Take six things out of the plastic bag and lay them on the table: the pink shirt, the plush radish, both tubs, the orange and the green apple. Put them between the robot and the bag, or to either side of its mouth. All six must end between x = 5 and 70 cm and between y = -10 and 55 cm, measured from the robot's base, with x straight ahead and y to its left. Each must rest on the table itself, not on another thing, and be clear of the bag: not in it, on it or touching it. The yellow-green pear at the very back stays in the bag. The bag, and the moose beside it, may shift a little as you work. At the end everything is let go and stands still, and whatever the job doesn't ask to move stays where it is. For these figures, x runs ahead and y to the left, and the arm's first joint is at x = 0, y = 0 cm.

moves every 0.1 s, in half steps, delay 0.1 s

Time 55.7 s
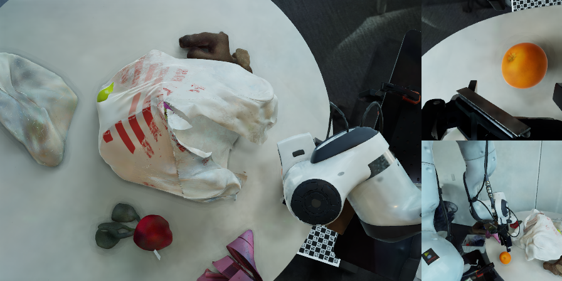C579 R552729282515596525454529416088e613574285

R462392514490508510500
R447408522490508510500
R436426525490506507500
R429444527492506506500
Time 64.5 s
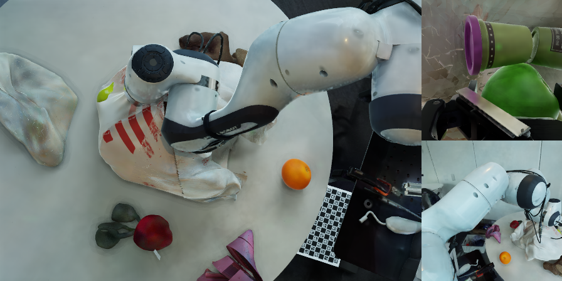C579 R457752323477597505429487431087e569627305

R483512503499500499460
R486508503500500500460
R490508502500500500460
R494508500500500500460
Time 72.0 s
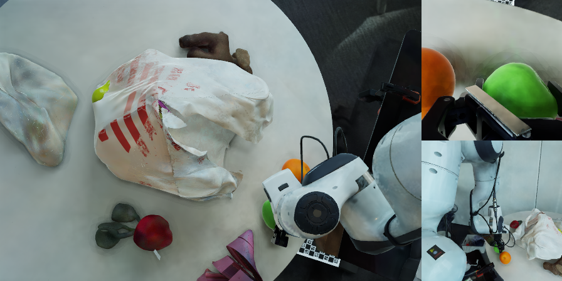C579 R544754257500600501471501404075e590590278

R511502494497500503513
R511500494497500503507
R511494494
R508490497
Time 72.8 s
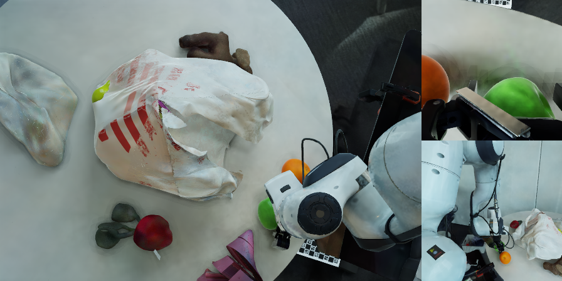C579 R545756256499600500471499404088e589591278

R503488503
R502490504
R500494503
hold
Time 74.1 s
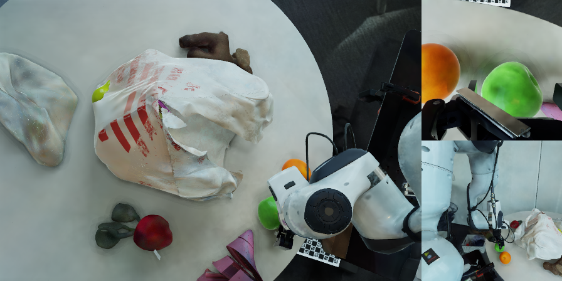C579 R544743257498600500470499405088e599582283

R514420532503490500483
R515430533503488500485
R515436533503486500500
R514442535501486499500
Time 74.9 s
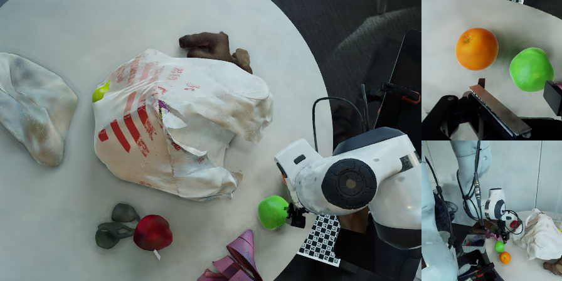C579 R546724269497600503480503402071e619571286

R508452538501486501500
R503450541500484500500
R497448544501484501500
R483448547501482501500
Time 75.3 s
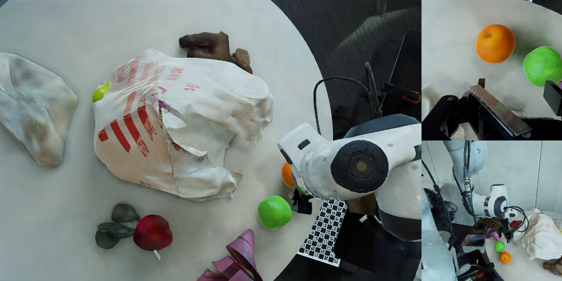C579 R546717277495600505487505401071e628569286

R472448551503480500500
R452454551503480500500
R432458549503478500500
R433470536501480501500
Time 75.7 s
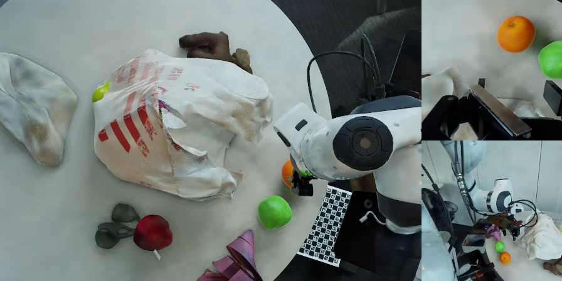C579 R543711285494599508495507400071e632568286

R422480531503480500500
R412488530503480500500
R424498520500482497500
R416502523501482496500
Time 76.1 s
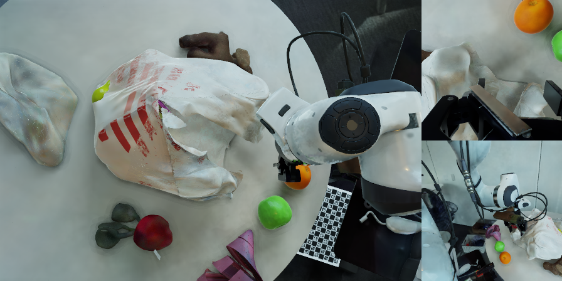C579 R534706291490599510502510401071e631568288

R408504526501480496500
R420506518501484496500
R413506523501484496500
R406506525503482497500
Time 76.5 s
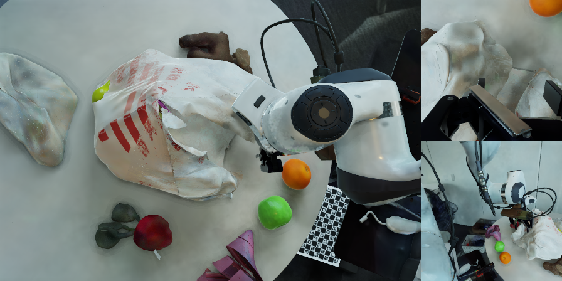C579 R525705295490599511509512401071e625570290

R423508518501484499500
R416512520501482499500
R409514522503480497500
R396520524503478497500
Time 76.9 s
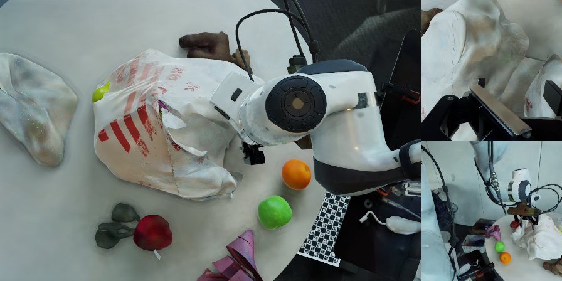C579 R516703299488599512515514402071e619572292

R389528522503478497500
R386544520503476497500
R387558515504476498500
R390570510504476498500
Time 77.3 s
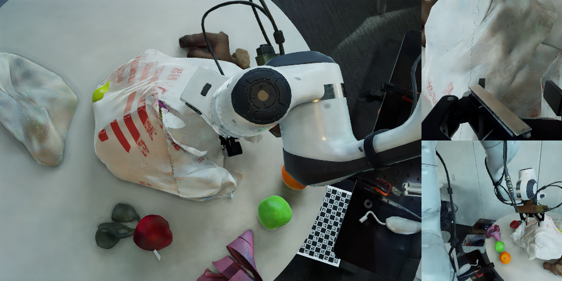C579 R502705303486598514525517405071e608576295

R393578504503476500500
R392582498503476500500
R391586494503476503500
R392588493503476503500
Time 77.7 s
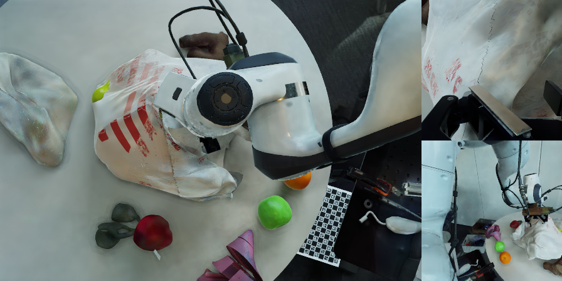C579 R491713305485598515534520408071e597584298

R394590491503478503500
R395588492503478503500
R395588492504478504500
R398586492504478504500
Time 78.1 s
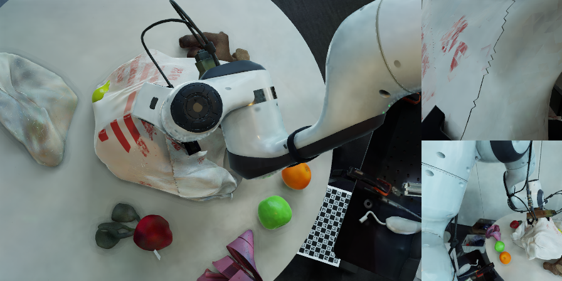C579 R481722305483597516541522411071e588592299

R405582491504478504500
R422566490503482503500
R430560490503484503500
R437554491503486503500
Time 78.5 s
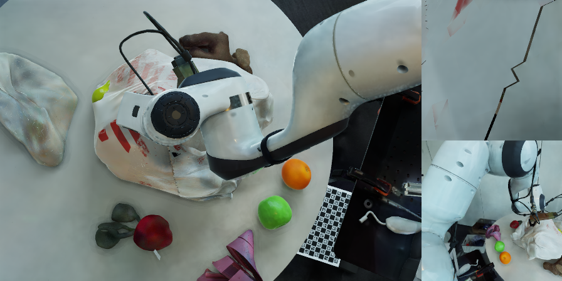C579 R472730306481597517547524415071e581601300

R442552492503486503500
R447550492501488501500
R453546492501488501500
R457544490501490501500
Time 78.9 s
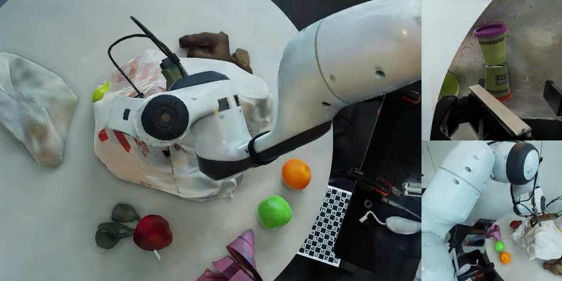C579 R467733306480597517550525417071e577606300

R461542489501490501500
R464540489501490501500
R464540489501490501500
R469538490501492501500
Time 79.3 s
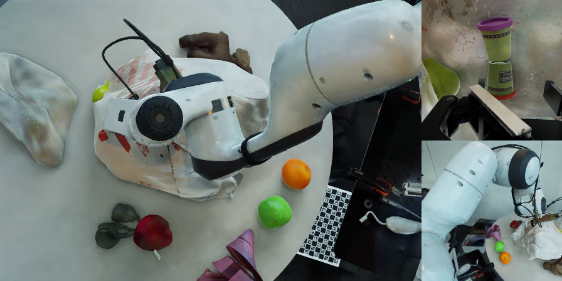C579 R464736306479596517552525419071e575610300

R473534488501492501500
R477530490500494500500
R480528489500494500500
R481526488500494500500
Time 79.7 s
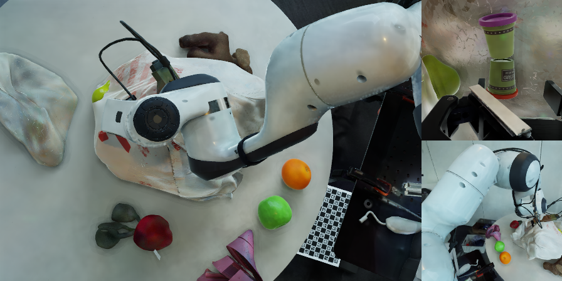C579 R462737306478596517553526419071e574612300

R484526488500494500500
R485524489
R490518493
R493510496
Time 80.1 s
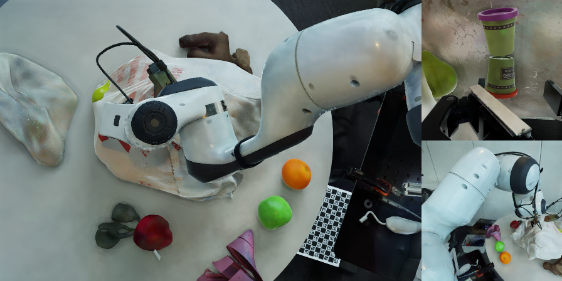C579 R461740305478596517555526421071e573614300

R496502499
hold
R501496499
R503496497
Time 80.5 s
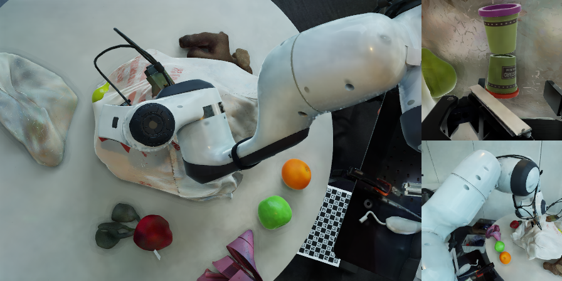C579 R460741305478596517555527421071e572616299

R504498498
R504498498
R506498500
R506498500
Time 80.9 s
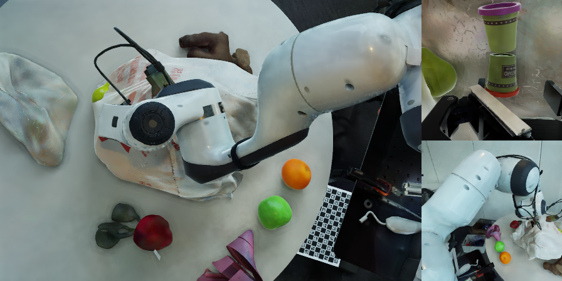C579 R460740305478596516555526421071e572616299

R506498500
R506498500
R506498500
R506498500
R506498500
R506498500
R504496498
R503496500
R503496500
R503496500
hold
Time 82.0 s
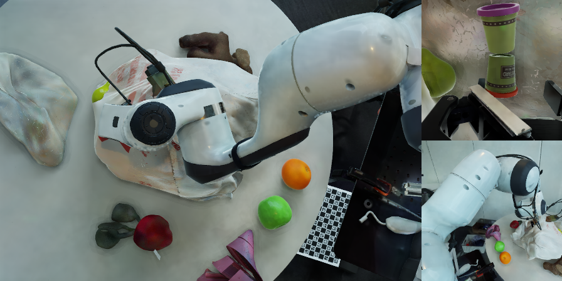C579 R460740305478596516555526421071e572615299

hold
hold
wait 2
R492504506500496492500
R483508509499494486500
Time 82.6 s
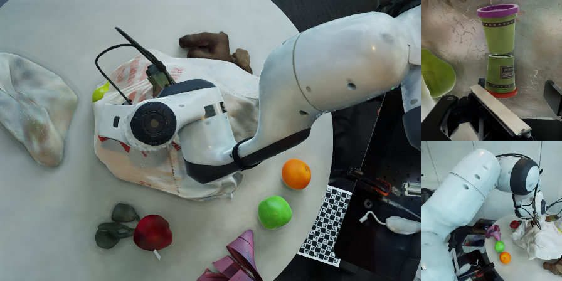C579 R460740305478596516555526421071e573615299

R476512514496492480500
R466518513495490479500
R461538513495492485500
R459556514495496490500
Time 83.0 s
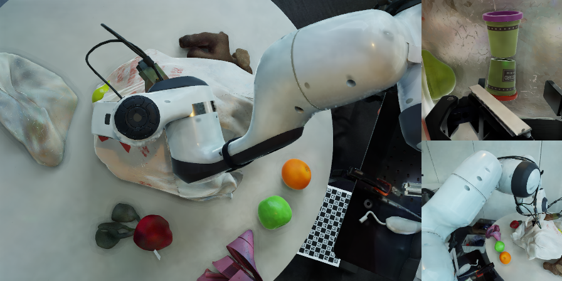C579 R460739307486598516561521423071e572617300

R462574511496498493500
R466584510
R469582510
R472576509
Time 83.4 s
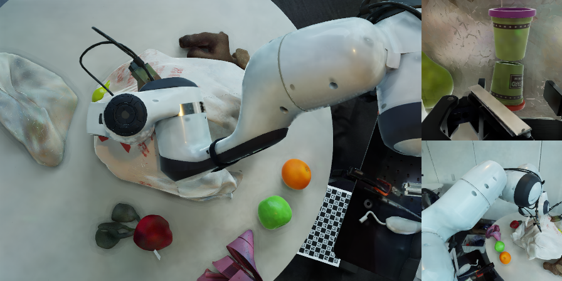C579 R458747308489598515563518425071e569626301

R473554508
R478534506
R479520505
R483512503
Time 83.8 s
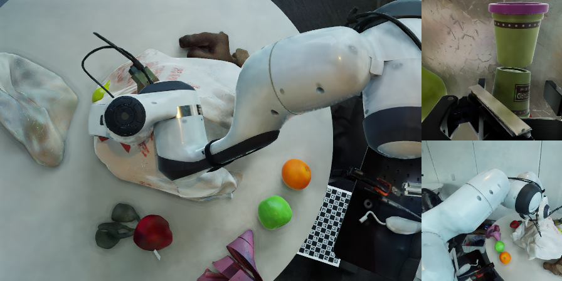C579 R457754309489598514563518424071e567632301

R485512502497502500460
R487514502497502500460
R487510502497502500460
R485504505499502501460
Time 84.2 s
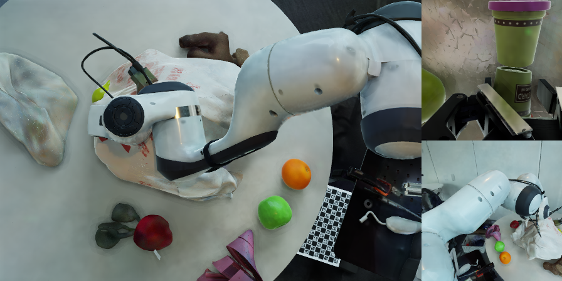C579 R456755308490599514563517424048e567634301

R488500508500502503460
R490502505500500503460
R494502503500500500460
R496502502500500500460
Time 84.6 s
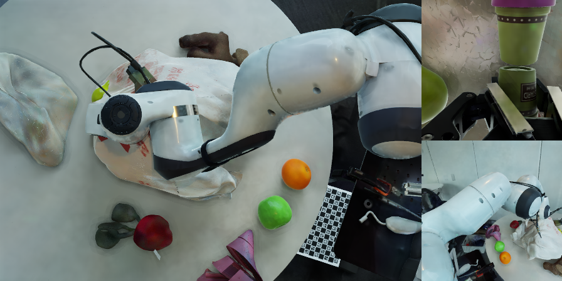C579 R455755309490599513562517424043e567636301

hold
hold
hold
hold
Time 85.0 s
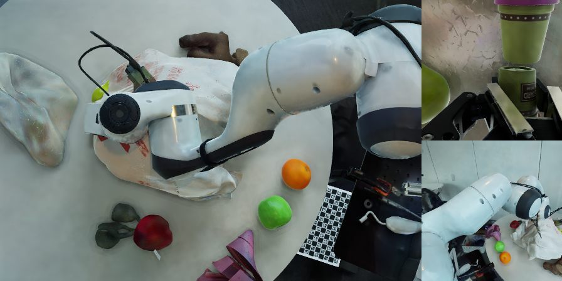C579 R454755309489599513562517424043e567636302

R503478500
R504454498
R515418498
R528384499500504500490
R552366502500508497490
R576362500500512494490
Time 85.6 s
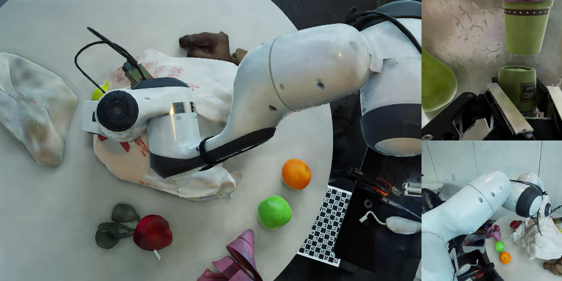C579 R453749309488598513562517424043e568632302

R599370499498516493490
R613380496498520493490
R624384496498522493490
R633384495498522493490
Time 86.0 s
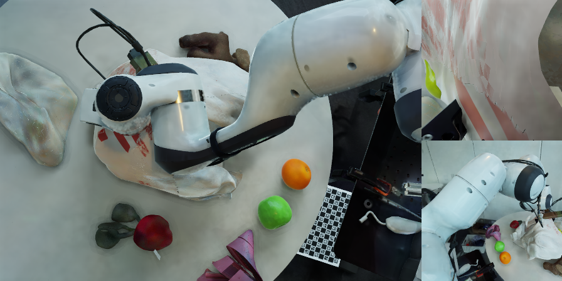C579 R460733309490599512558516420043e573617303

R610408496498518493490
R615404497497520494490
R622398498498522496490
R632388500498524496490
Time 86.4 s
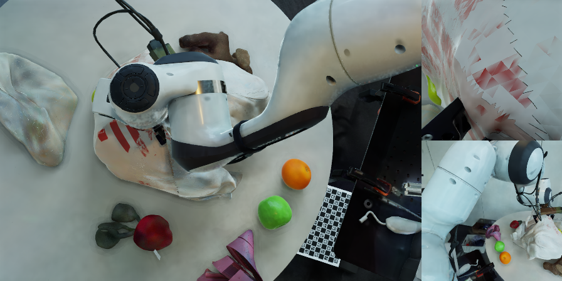C579 R472721308493599511552512416043e582601303

R612406500498520496490
R616400499498520496490
R627402498498522496490
R641400498498526496490
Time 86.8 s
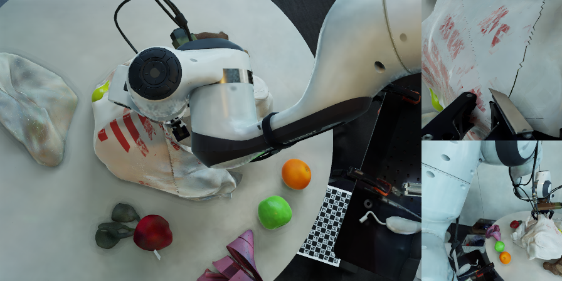C579 R481710308496599509547510412043e590591302

R620420500500522497490
R620434500501520499490
R623450500500522497490
R619460499500520497490
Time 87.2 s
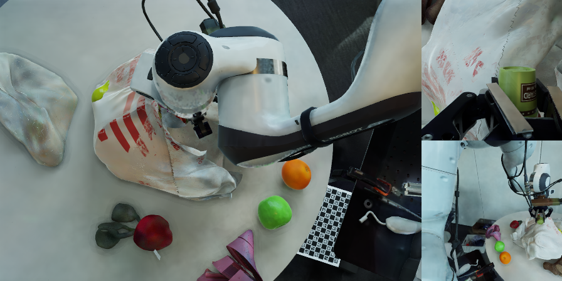C579 R495701308498600508540508409043e602581299

R626468500500522497490
R630474501501522499490
R619478501500520500490
R620484500501520501490
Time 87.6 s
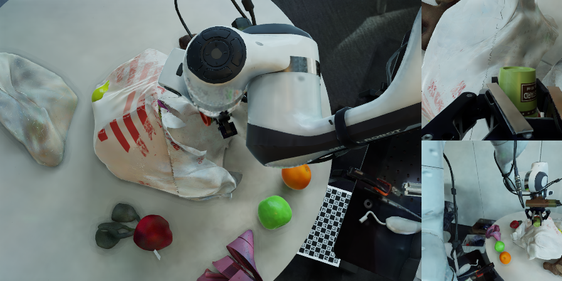C579 R506699307502600507535506407043e609576297

R620488500500520503490
R610490502502520504490
R615492503502520504490
R618492503500522506490
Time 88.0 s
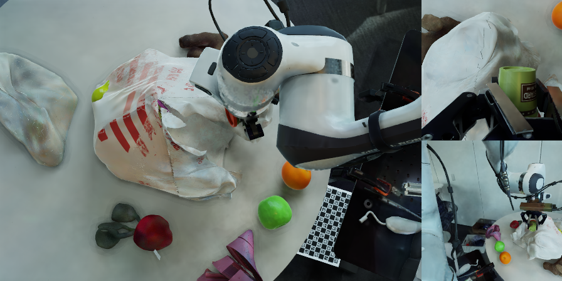C579 R521700307505600506529504404043e618572294

R612492503500522506490
R616496504500522506490
R620498506502522504490
R616500507503522506490
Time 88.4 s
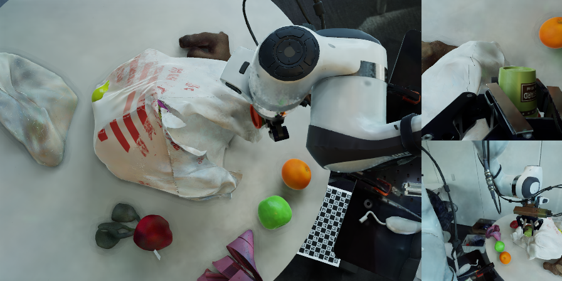C579 R534702306507600503523502403043e626569292

R611514507503524506490
R606528506503526506490
R605540508500526506490
R592554507500526506490
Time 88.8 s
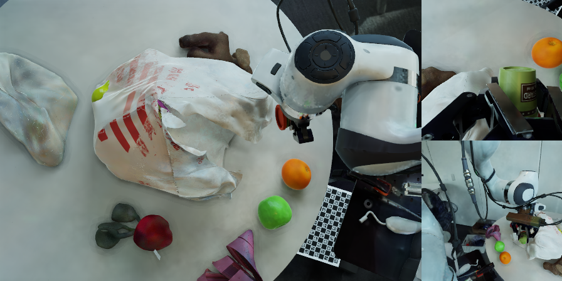C579 R545707305508600503517501401043e631568290

R577566509500526506490
R564568508502524504490
R551578507500524503490
R543586507499524501490
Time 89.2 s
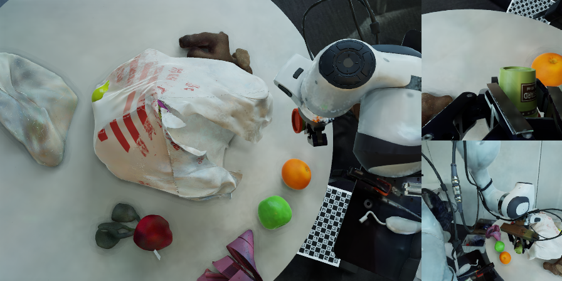C579 R554717305508600501509500400043e630568291

R537580510500520500490
R534586510501520499490
R533588512503520500490
R529572510501518501490
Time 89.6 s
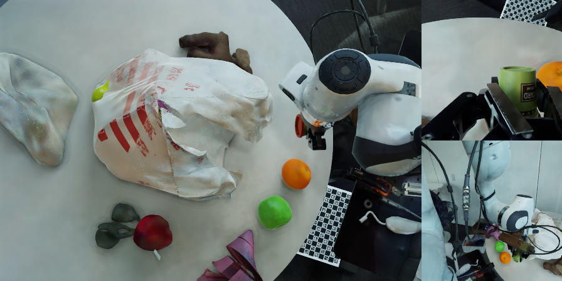C579 R558729305509600498501498400043e620571296

R527576509501516501490
R524572509501514501490
R519556509503512503490
R513552507503510503490
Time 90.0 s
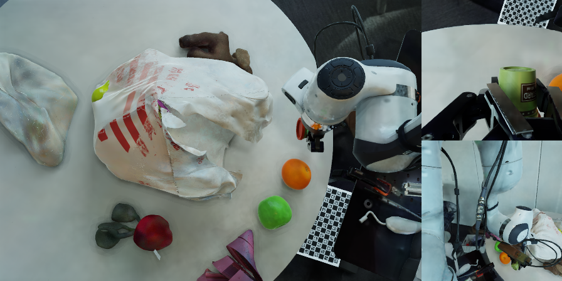C579 R561741305510599497496497400043e609577301

R506546505504508501490
R506540505504506501490
R504534504503506503490
R506520505503506503490
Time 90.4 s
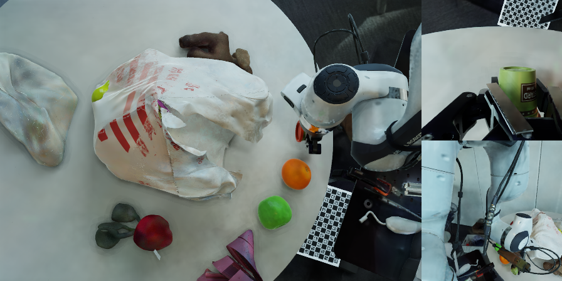C579 R562749305510599497495497400043e601582304

R504514507504506504490
R504510507504506504490
R506508505504506504490
R506510505503506503490
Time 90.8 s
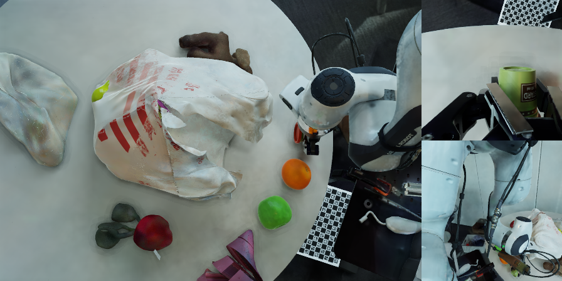C579 R562753305510599497495497400043e597585305

R506510505503506503490
R504510507504506504490
R506504505504504504490
R506498505504504504490
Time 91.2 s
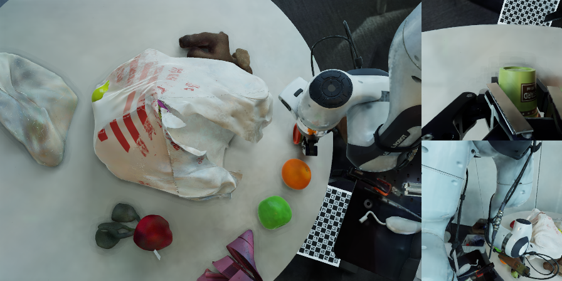C579 R562756306510599497495497400043e595587305

R509496503503506503522
R509496503503506503522
R509496503503506503522
R509496503503506503515
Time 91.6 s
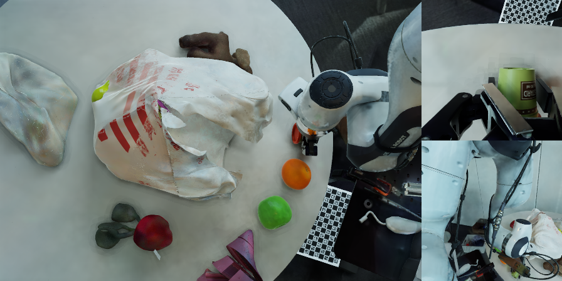C579 R562756306510599497495498400055e594588304

R509492503501504501505
R507492501
R507490501
R507490501
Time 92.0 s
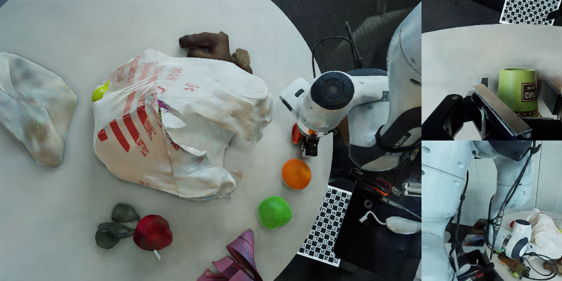C579 R562757306509600498493498400064e594588304

R504490501
R503490500
R501490501
R501492501
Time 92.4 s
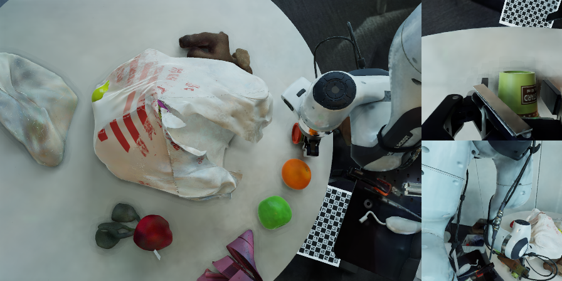C579 R563756306509600498493498400064e594588304

R501496501
hold
hold
hold
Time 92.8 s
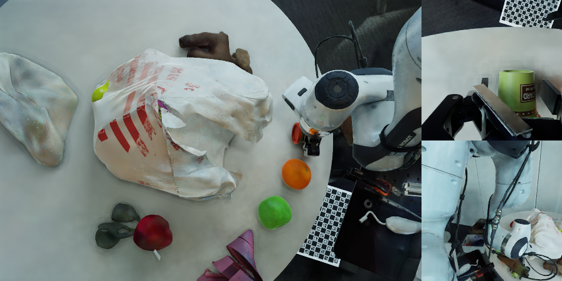C579 R563755306508600498492499400064e595586304

R500482500
R500462500
R500440497
R501426499
R501418499
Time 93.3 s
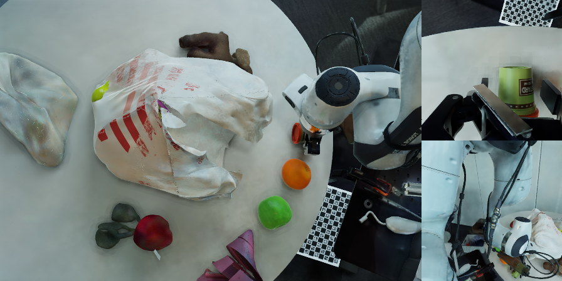C579 R562751306508600498492498400064e599584304

R501416499
R500416497500500500500
R498416496
R496416496500504500524
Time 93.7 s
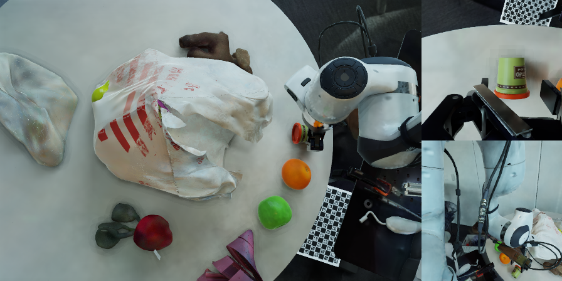C579 R561740307508600499492499400064e611576302

R494416495500508503524
R488412495500510503521
R486410492500512503512
R477406492500512506500
